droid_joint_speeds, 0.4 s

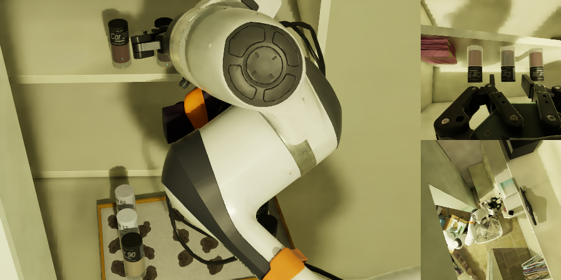R joints 19 65 108 -62 -101 125 27, 763 -412 1067, 83 -39 -40, 43 90 1, 47. Camera 169 65 1504, 57 -52 -63, -68 -74 -1

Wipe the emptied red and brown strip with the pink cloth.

[-0.47, -0.02, 0.10, -0.44, -0.04, -0.05, 0.26, 0.27]
